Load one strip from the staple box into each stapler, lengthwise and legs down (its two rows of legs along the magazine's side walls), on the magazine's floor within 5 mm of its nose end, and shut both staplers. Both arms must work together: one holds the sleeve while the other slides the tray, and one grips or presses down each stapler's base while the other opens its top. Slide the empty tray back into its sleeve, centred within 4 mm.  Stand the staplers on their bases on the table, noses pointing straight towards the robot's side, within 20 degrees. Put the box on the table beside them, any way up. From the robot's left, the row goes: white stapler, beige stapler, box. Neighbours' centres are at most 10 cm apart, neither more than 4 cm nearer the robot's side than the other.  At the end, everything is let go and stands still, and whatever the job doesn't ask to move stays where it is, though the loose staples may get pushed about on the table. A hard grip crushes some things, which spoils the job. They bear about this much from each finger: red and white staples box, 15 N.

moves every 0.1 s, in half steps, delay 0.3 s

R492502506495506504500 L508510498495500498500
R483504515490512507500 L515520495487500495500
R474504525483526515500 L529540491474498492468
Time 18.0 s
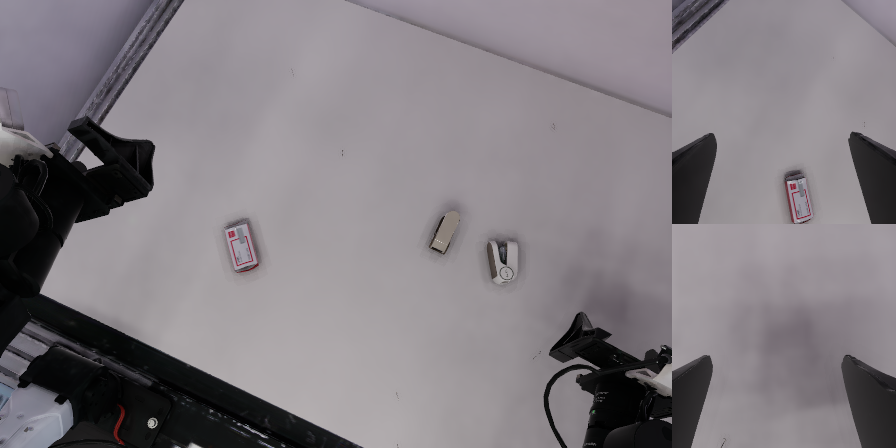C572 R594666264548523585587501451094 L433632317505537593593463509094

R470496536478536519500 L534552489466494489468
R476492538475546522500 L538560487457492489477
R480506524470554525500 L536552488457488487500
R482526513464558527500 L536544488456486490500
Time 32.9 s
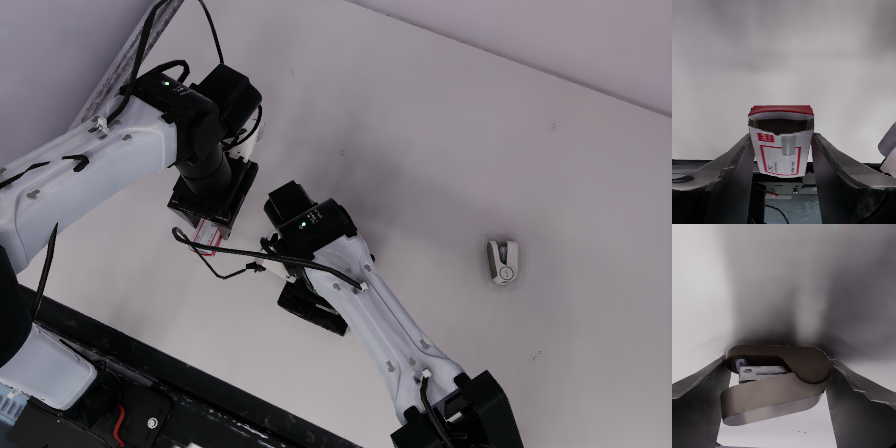C572 R507686279504600493540505591066 L456671307499600499593501464037

R484496512505498506500
R489496505
R493496503
R494496501
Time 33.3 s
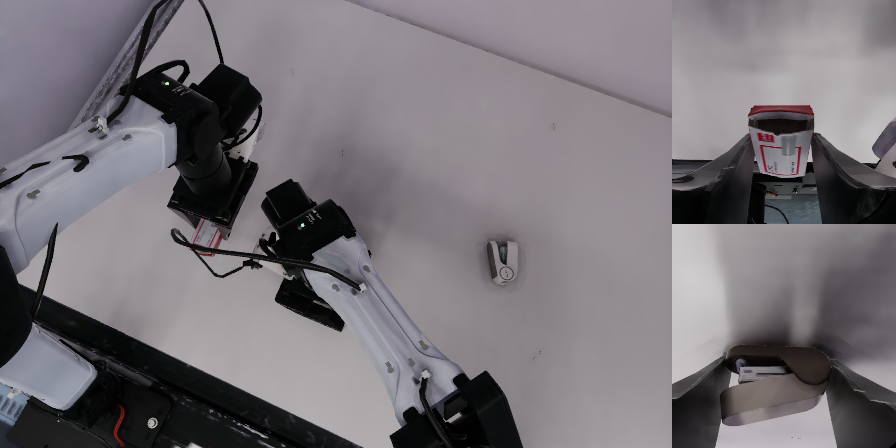C572 R505687281502600497539502592066 L456671306499600499593501464037

R494496501
R496496500
R497496499
R503496497
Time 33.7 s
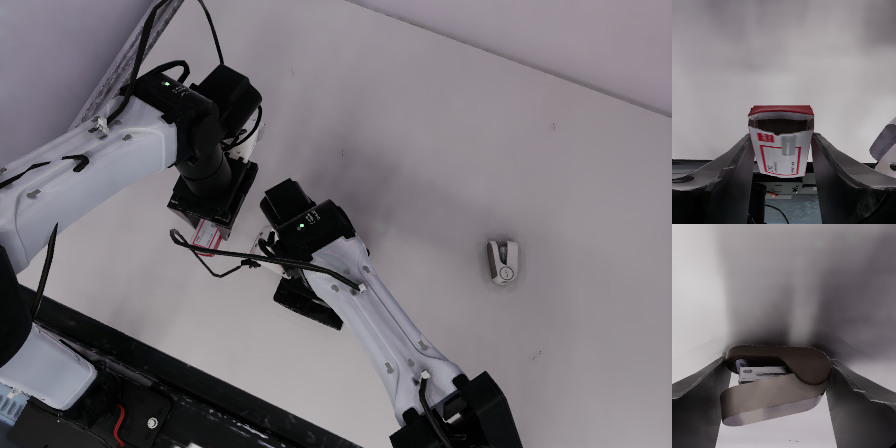C572 R505687282501600498538501592066 L456672306499600499593501464037

R506498495
R508498494
R508500494
R508500494
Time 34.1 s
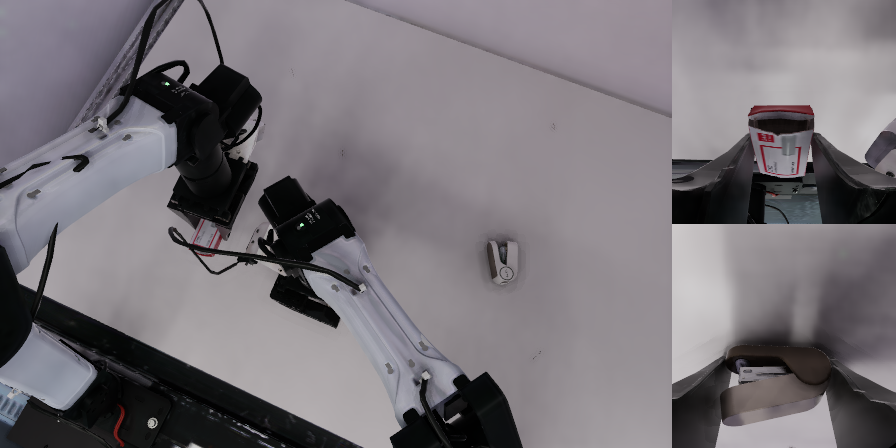C572 R503687283498600499538502592066 L456672306499600499593501464037

R508500494
R508500494
R506502495
R505504496
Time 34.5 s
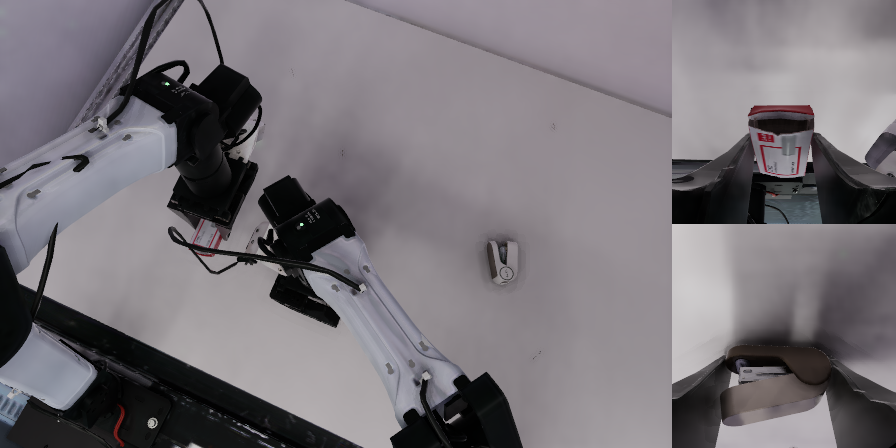C572 R503686283498600499538502592066 L456672306499600499593501464037

R504504498
R504504498
R504504498
R502504499501500497522
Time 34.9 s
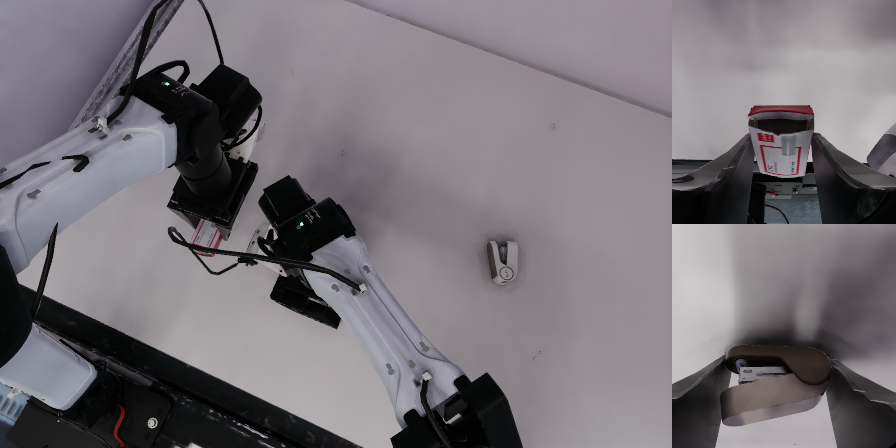C572 R503686282499600498538502592066 L456672306499600499593501464037

R502504499501500497522
R502504499499500498518
R501504497
R501504497
R501504497
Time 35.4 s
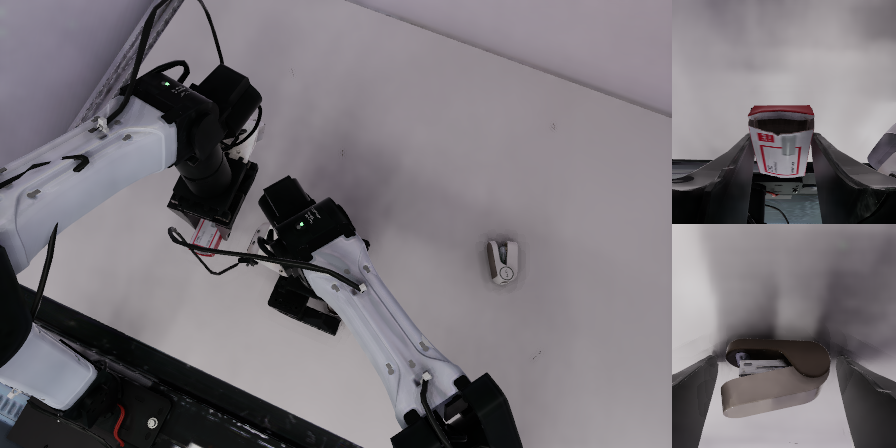C572 R504686282500600498538502592086 L456672306499600499593501464037

R501504497
R499490498
R499474498
R499454498
R497436503503500501500
R502428504505502502500
R507428501503504503500
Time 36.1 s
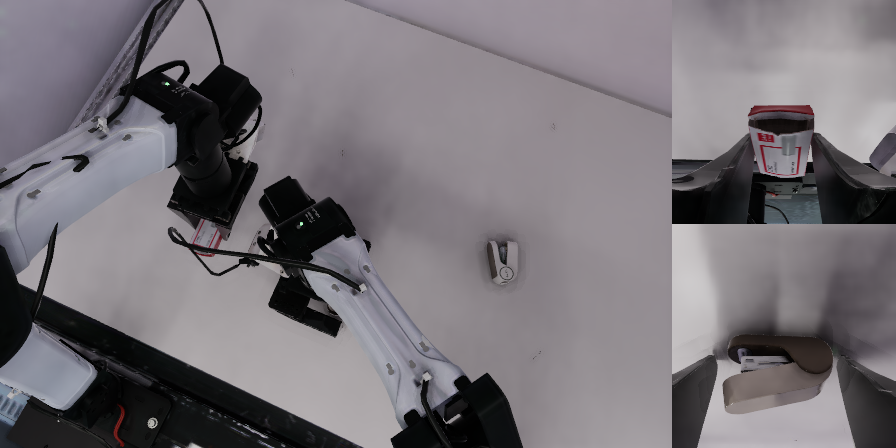C572 R504685282500600497538502592087 L456672306499600499593501464037

R516438497503514501500
R522440501503522503500
R535452499503536503500
R543458498503546503500
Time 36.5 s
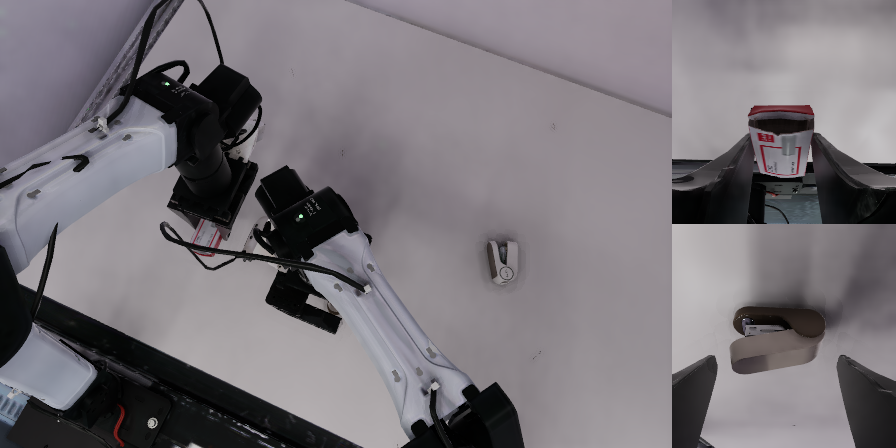C572 R504678282500600497539502592087 L456672306499600499593501464037

R554458502506556504500
R557460500506560504500
R554462502509562505500
R546466505511560506500
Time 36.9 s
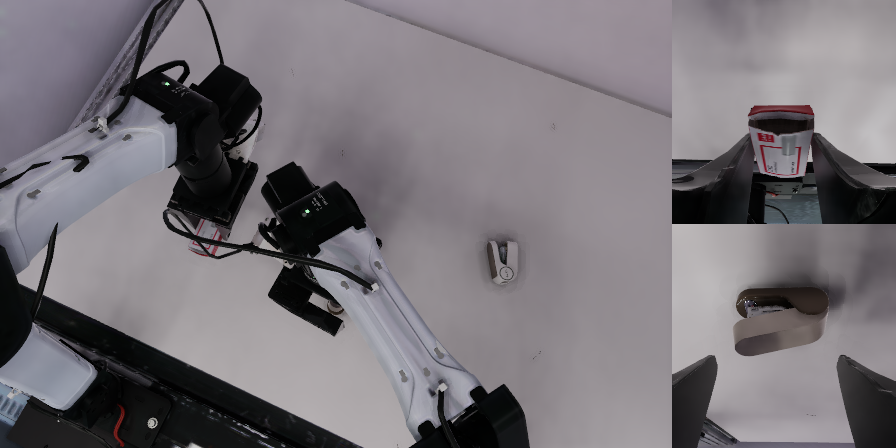C572 R507676280502600495551503586087 L456672306499600499593501464037

R542470509513560505507
R542472514516560506507
R541472518516562506505
R543472517516562506500
